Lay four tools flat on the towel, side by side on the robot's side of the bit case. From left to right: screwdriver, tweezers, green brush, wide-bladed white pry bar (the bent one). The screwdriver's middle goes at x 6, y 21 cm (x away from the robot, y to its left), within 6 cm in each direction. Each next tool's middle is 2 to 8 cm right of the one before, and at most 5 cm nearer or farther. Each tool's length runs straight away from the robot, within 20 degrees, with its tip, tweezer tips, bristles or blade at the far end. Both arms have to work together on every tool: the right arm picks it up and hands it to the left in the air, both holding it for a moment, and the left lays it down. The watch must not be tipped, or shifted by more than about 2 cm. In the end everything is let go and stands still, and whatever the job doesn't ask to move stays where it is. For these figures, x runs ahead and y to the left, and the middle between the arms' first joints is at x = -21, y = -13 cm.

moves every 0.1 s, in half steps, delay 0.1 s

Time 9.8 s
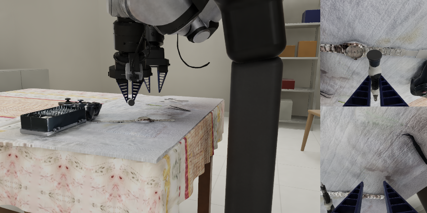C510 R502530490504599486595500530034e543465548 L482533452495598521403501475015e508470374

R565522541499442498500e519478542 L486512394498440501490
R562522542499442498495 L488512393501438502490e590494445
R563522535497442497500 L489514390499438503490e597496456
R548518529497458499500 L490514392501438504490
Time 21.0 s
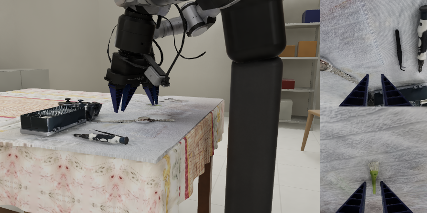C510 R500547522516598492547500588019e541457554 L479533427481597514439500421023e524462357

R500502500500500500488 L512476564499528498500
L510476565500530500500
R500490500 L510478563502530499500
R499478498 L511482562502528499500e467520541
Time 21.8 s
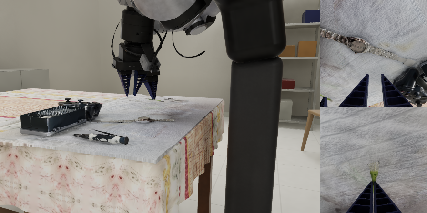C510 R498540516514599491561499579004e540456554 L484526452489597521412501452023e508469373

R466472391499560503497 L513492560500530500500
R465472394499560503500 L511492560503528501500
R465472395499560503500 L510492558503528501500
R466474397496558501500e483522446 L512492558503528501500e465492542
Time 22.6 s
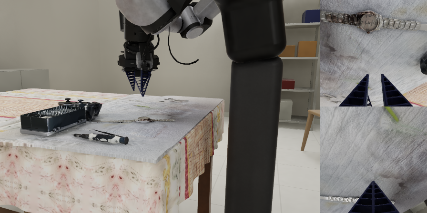C510 R490533487506599485596499528000e535461542 L487525468495597524402500478023e499469384

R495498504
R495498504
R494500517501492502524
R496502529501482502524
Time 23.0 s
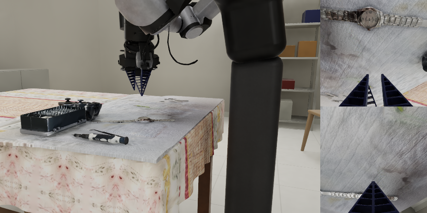C510 R489532486505599485596500529004e534461541 L487524468495597524402500479023e499469385

R495506553500468500517
R494508571500456500500
R492510583502454499500
R493510580502452499500
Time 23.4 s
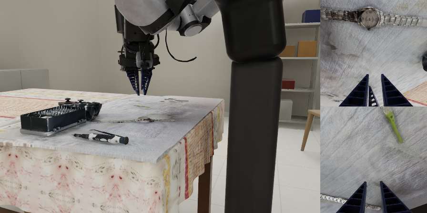C510 R488533497508599486584501554024e534458545 L487524468495597525402500479023e499469385

R493508582500454500500
R495508581499456498500
R496506562499468498500
R496504540499478498500
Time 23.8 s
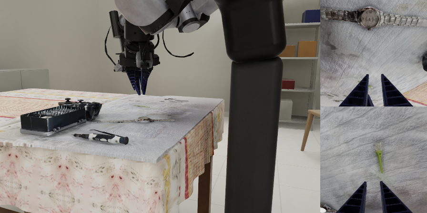C510 R487535513512599489561501580024e532454547 L487524468495597525402500479023e499469385

R499502520499488498500
R500502506
hold
hold
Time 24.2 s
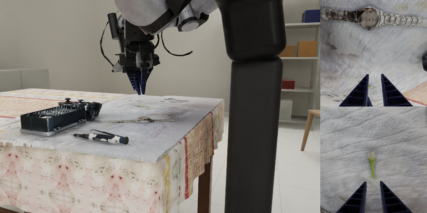C510 R487536517514599490555501584024e532453547 L487524468495597525402500479023e499469385

hold
R501508497
R501516497
R503534497500496500500
R503548497502492499500
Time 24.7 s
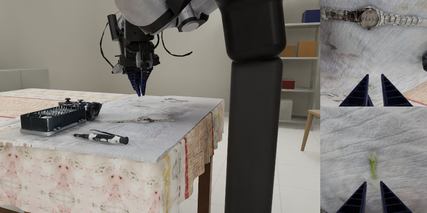C510 R487538516514598490554501584024e532454546 L487524468495597525402500479023e498469385

R503546497 Le490488495
R504538499500498500500 Le488486496
R503524503
R503514501
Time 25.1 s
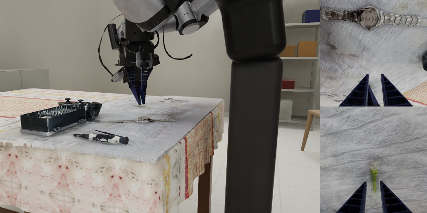C510 R487546516514598491551501586024e531456542 L487524468495597525402500479023e497468385

R500506500500500500477
R500502500500500500477
R500502500500500500489
hold
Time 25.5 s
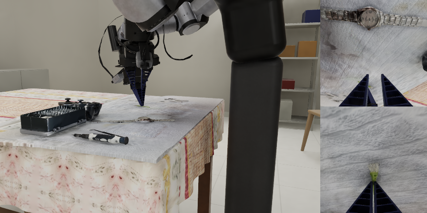C510 R487547516515598491551501586005e531457542 L487524468495597525402500479023e497468384

hold
hold
R500490500
R499478498
R500462483501512502497
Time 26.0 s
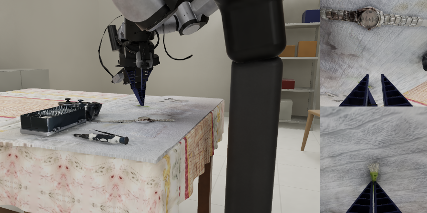C510 R487546516515598491551500586005e531457542 L487524468495597525402500479023e497467384

R497452465501524502497
R499460436501540502497 Le492490497
R498468419501554504497 Le490488497
R501474409499556503497
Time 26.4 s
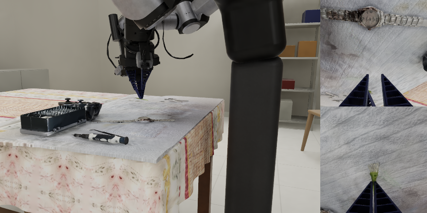C510 R487538506511599489571500570005e532456544 L487524468495597525402500479023e496466384

R500474406498558501497
R498474406498558501497 L501500508500504500500
R501474409496556501497 L503498514500506500500
R502482433496540501497 L504496520502508499500
